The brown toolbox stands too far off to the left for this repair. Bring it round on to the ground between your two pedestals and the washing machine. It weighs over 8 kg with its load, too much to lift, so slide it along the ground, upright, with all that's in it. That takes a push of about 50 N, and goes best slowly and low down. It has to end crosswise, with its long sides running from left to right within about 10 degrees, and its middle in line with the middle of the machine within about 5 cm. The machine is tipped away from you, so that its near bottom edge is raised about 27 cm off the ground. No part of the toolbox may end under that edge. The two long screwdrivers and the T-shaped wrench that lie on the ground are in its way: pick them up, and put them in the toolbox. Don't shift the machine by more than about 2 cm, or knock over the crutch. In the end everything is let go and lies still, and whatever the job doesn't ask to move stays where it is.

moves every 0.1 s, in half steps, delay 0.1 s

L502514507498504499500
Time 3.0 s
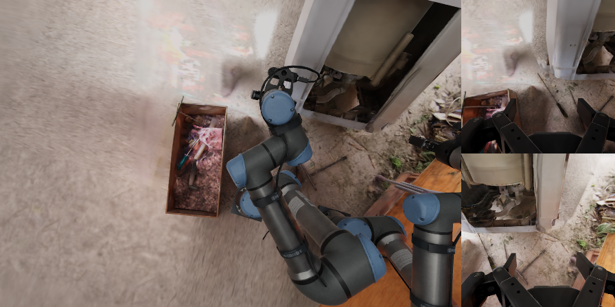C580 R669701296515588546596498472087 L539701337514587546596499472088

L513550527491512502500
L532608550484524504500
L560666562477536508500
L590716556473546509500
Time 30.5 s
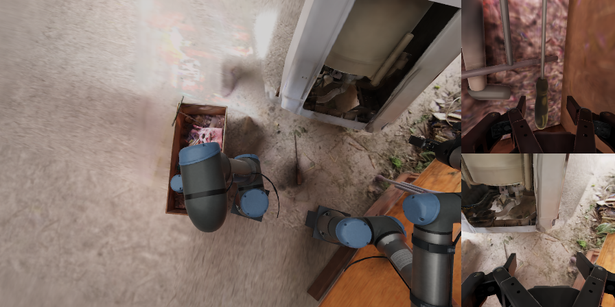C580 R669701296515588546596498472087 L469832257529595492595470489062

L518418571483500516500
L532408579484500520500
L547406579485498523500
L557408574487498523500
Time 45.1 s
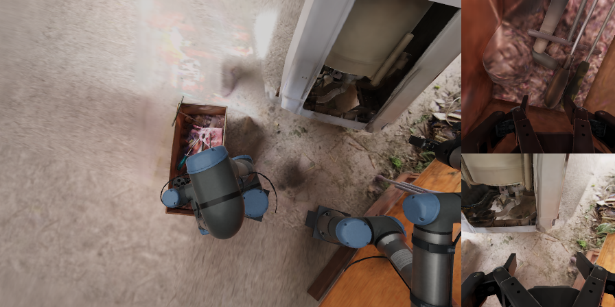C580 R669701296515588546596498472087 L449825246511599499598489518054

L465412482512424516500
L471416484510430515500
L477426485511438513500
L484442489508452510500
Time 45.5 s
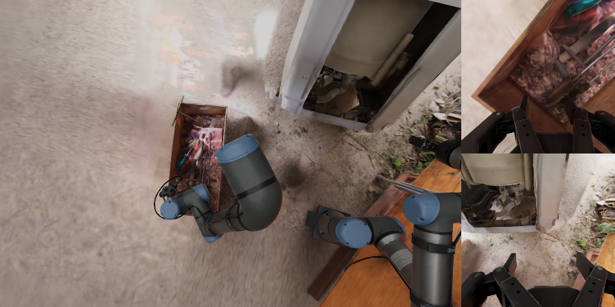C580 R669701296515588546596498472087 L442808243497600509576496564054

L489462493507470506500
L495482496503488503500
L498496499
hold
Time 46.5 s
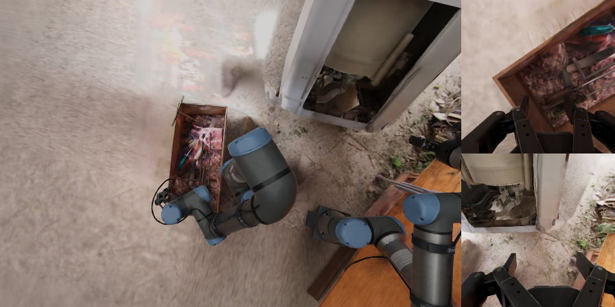C580 R669701296515588546596498472087 L439802241491599511561497579054

L450514447500440506500
L451516445500436508500
L456516450500440508500
L466514459500452506500
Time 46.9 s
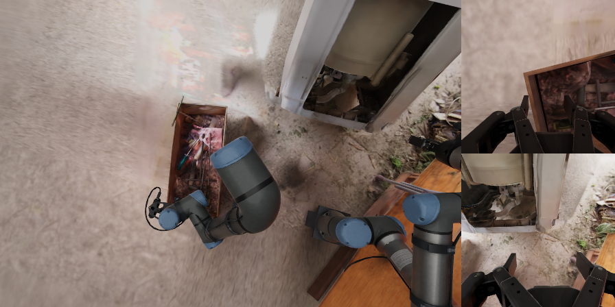C580 R669701296515588546596498472087 L430804232483598505526500597054

L476508473501468504500
L489504487501486502500
L497500495
hold
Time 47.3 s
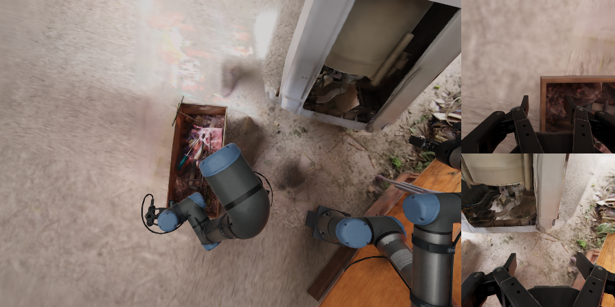C580 R669701296515588546596498472087 L426806227479598502508500600054

hold
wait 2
L500512500
L498524499
L500534500
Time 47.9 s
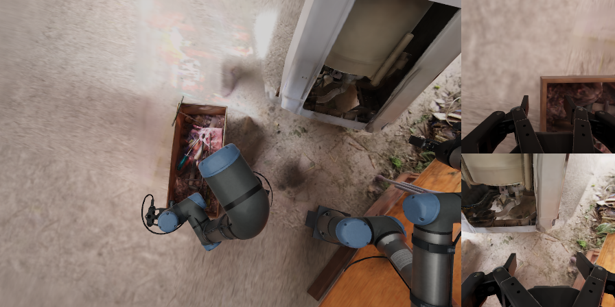C580 R669701296515588546596498472087 L426806227479598502508499600054

L500534500
L501534502
L499534502
L497530510500498500500
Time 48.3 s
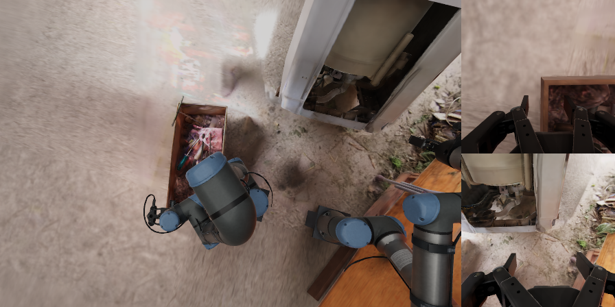C580 R669701296515588546596498472087 L426813227479598502508500600054

L494526515
L491516525
L488508528
L482498528
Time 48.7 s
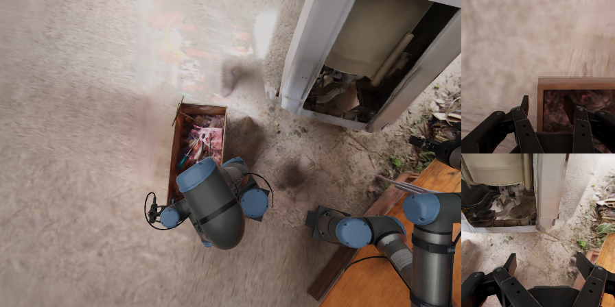C580 R669701296515588546596498472087 L425817230479598502507499600054

L479494523500504500500
L480490521
L478486519500506500500
L472486526499506502500
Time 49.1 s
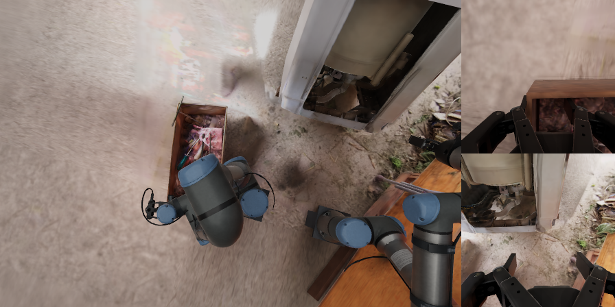C580 R669701296515588546596498472087 L422816233480598502509500600055

L500500500500500500500
L500500500
L516506486
L515504492
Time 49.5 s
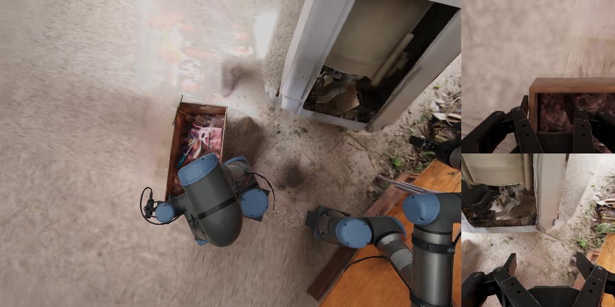C580 R669701296515588546596498472087 L422816233480598502509500600055

L505500495
L491500504
L481500509499502502500
L475496516499504502500
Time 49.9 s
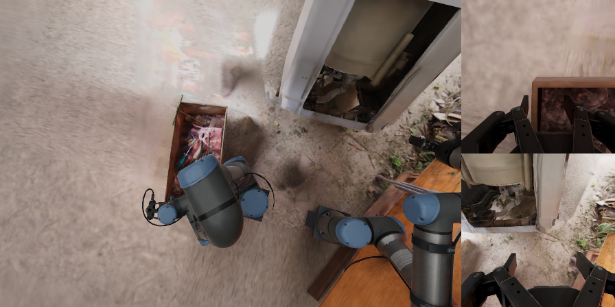C580 R669701296515588546596498472087 L423816233480598502509500600055

L476492518500506500500
L478488519500506500500
L478486519500506500500
L500500500500500500500
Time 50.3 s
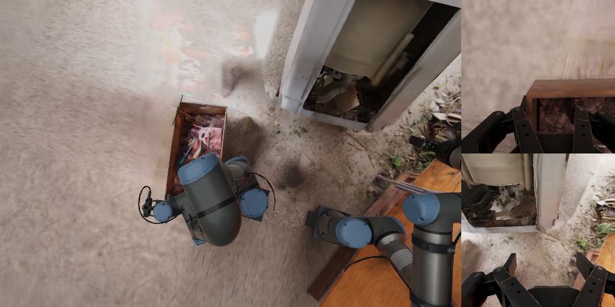C580 R669701296515588546596498472087 L420816235481598502511500599055

L500500500
L525514484
L520510489
L505504495
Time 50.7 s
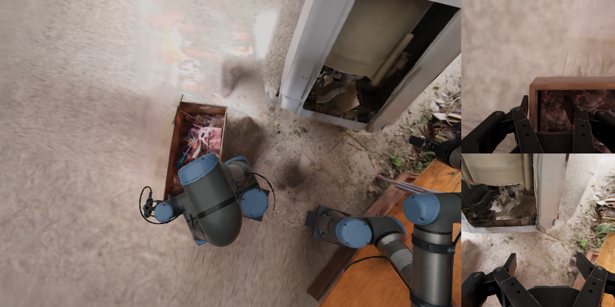C580 R669701296515588546596498472087 L421816234480598502511500599055

L491504504502500501500
L481508507
L475502514501502502500
L479492517501504502500
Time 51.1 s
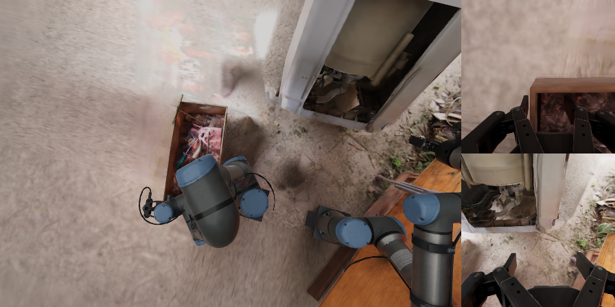C580 R669701296515588546596498472087 L419817235480598503511500599055

L480486519499506502500
L478484519500506500500
L500500500500500500500
L500500500
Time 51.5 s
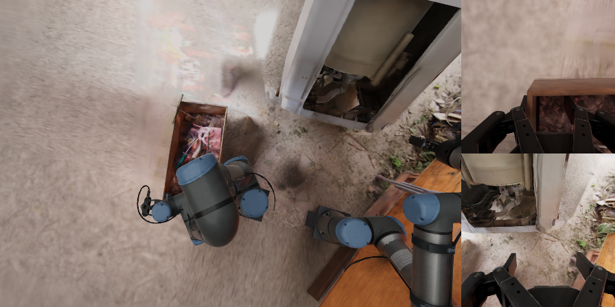C580 R669701296515588546596498472087 L417816237480598503514500599055

L515508490
L513510491
L508506492
L505504495
